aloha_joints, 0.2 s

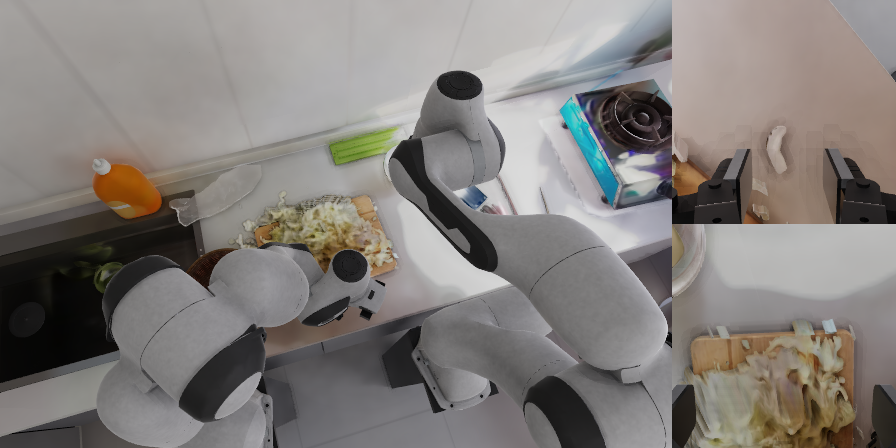R joints 1 -40 0 -152 1 113 46, 336 -270 516, 1 2 -100, -100 0 -1, 85. L joints -32 7 -27 -158 14 164 14, 180 -59 245, 0 1 -100, -75 67 0, 36. Camera -44 32 1372, 36 -11 -93, -28 -96 0
[-0.554, 0.129, -0.475, -2.763, 0.242, 2.868, 0.253, 0.42, 0.018, -0.704, 0.002, -2.661, 0.019, 1.970, 0.801, 1.00]

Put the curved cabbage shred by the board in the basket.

[-0.570, 0.189, -0.427, -2.735, 0.328, 2.900, 0.190, 0.42, 0.018, -0.704, 0.002, -2.661, 0.019, 1.970, 0.801, 1.00]
